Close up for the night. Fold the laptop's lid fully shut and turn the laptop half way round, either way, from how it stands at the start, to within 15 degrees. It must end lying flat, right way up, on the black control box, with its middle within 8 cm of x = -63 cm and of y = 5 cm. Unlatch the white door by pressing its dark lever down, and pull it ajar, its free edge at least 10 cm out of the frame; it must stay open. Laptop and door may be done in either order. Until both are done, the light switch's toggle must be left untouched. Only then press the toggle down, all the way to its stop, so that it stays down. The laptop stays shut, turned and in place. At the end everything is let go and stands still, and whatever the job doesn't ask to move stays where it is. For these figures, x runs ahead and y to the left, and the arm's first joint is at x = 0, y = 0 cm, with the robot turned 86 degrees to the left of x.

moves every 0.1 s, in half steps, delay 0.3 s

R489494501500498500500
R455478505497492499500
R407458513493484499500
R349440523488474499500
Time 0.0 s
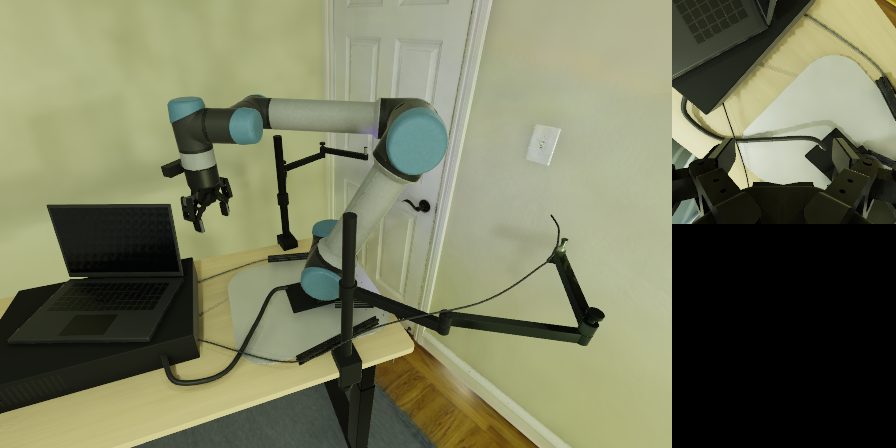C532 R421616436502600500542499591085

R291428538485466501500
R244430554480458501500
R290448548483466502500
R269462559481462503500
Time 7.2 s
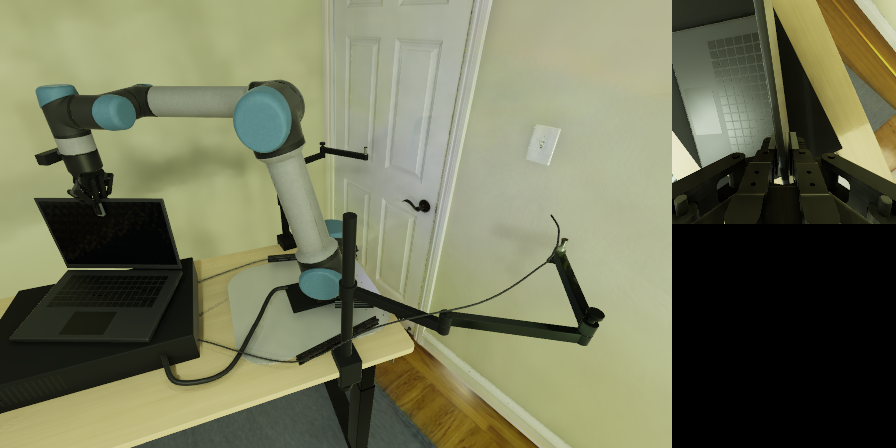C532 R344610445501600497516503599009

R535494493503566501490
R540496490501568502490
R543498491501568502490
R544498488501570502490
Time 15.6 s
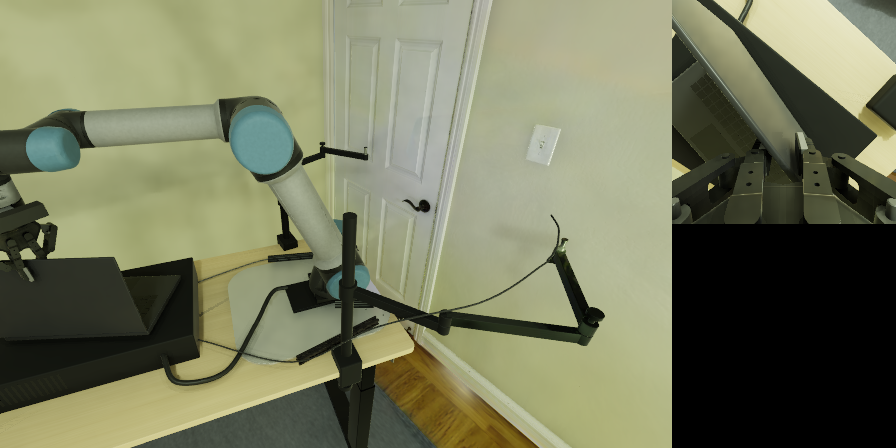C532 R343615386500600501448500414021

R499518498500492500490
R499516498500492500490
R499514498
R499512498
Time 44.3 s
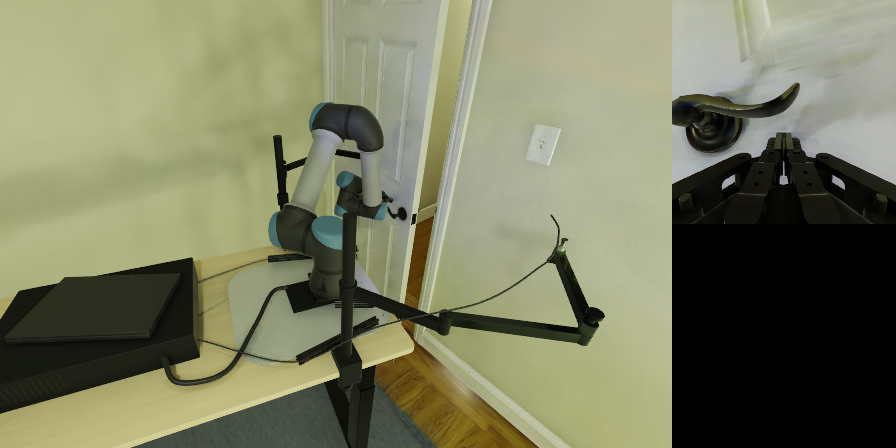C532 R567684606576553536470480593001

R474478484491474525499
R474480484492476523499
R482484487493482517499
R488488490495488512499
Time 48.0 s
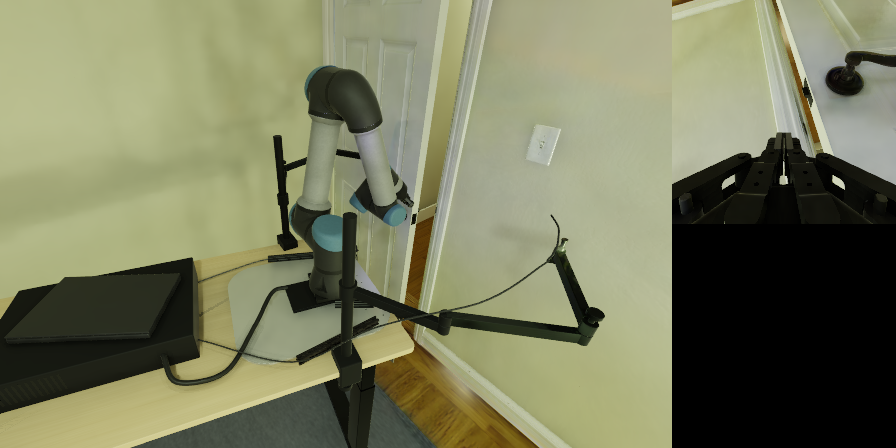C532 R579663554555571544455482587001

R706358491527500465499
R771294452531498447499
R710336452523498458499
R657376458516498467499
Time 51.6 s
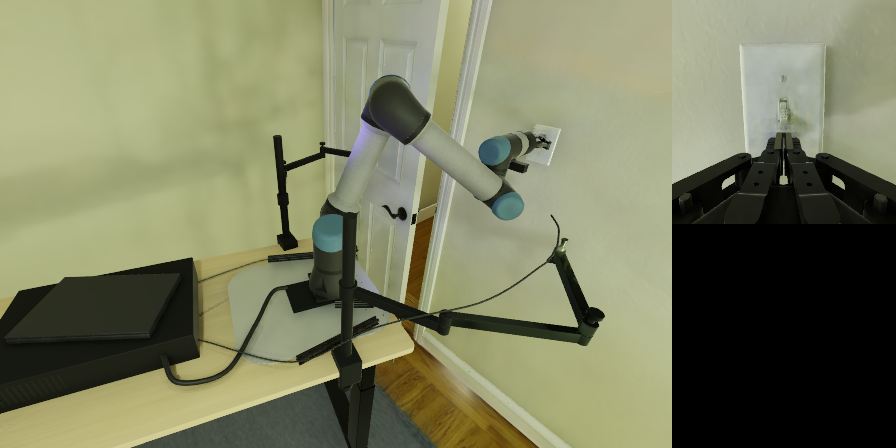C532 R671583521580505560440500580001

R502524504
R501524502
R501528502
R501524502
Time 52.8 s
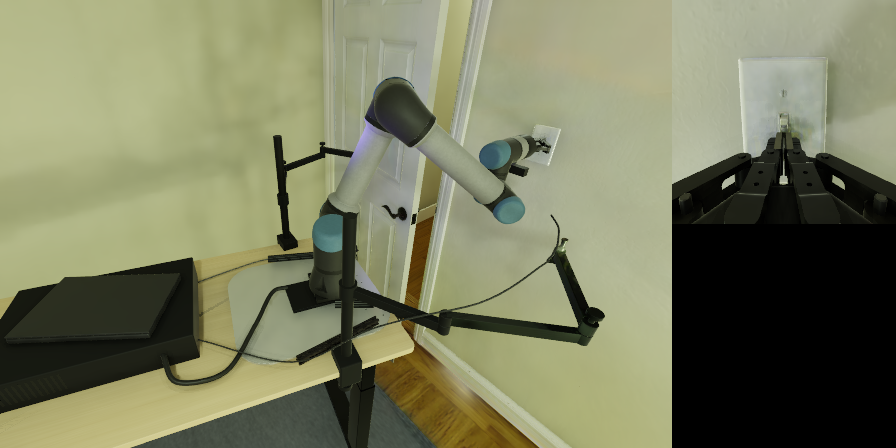C532 R672586522580505560440500580001

R474482480500500500540
R473478478500500500531
R474476480500500500531
R473472478500500500540
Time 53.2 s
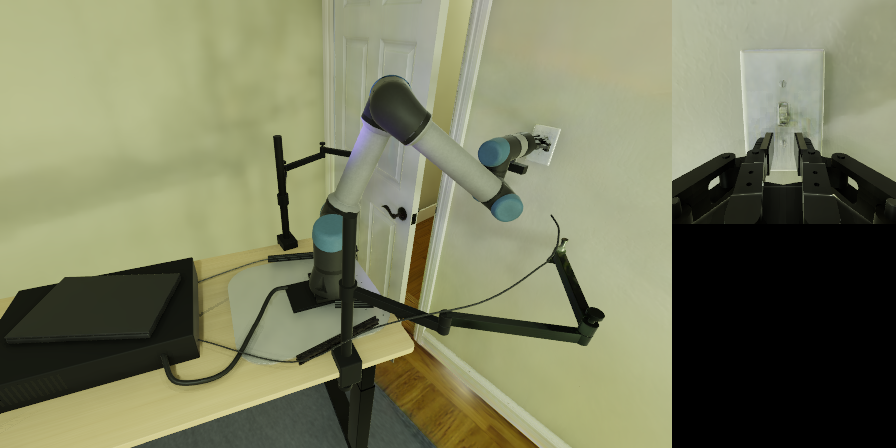C532 R670584520580505560440500580020

R473470478500500500540
R474472480500500500540
R481478485500500500534
R485486490500500500530
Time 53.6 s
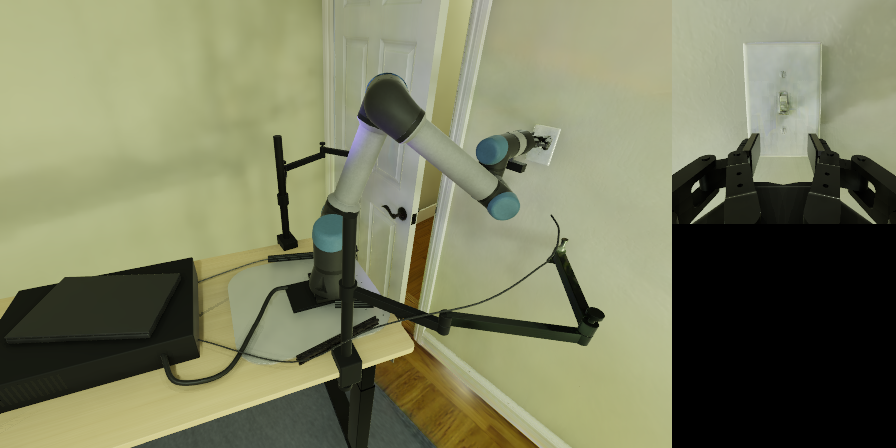C532 R667582518580505560440500580047

R492492493500500500521
R495496496500500500510
R496496497
R496498497
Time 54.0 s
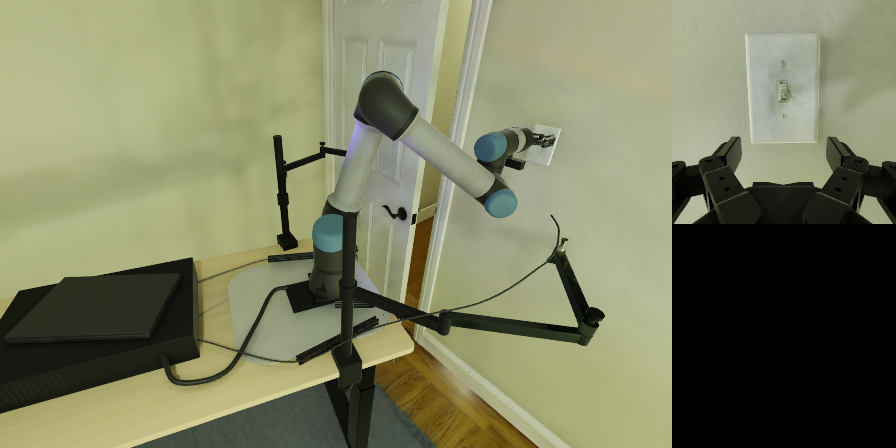C532 R665579516580505560440500580079

R496498497
hold
hold
hold
hold
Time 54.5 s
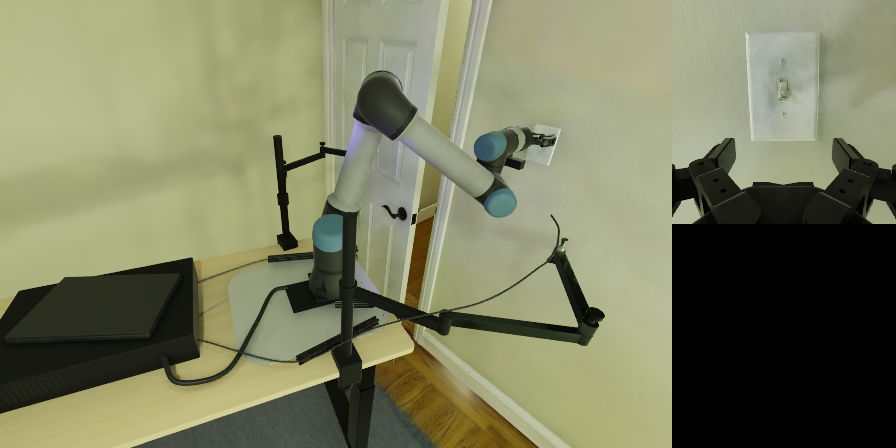C532 R664579516580505560440500580085

hold
hold
hold
hold
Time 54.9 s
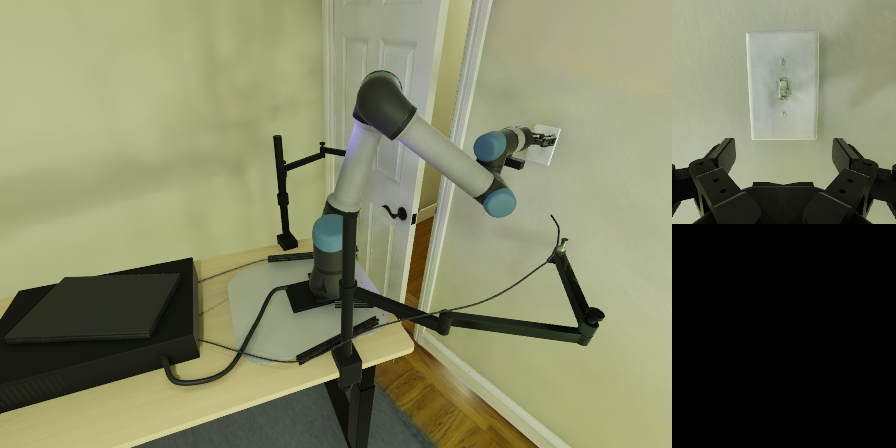C532 R664578516580505560440500580085

hold
hold
hold
hold
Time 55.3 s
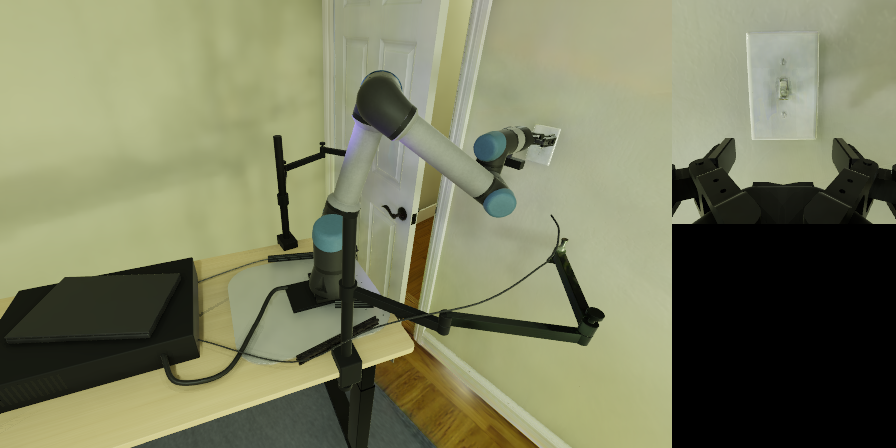C532 R664578516580505560440500580085

hold
hold
hold
hold
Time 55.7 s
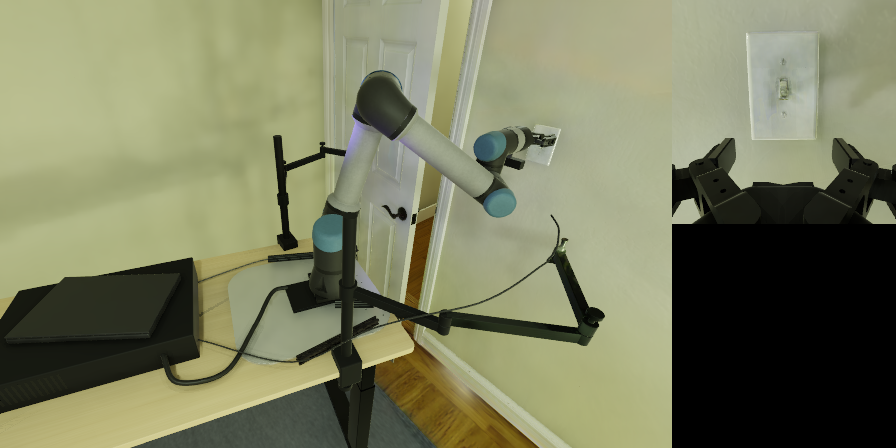C532 R664578516580505560440500580085

done
